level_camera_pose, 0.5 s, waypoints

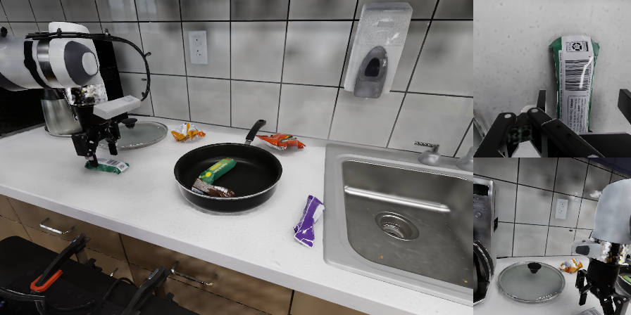R -383 327 595, 0 100 -2, -21 -2 -98, 75. Camera 362, 0 47 88, 100 -1 0
R404582399500600498479498402075

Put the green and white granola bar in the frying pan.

R404586400500600500478500402075
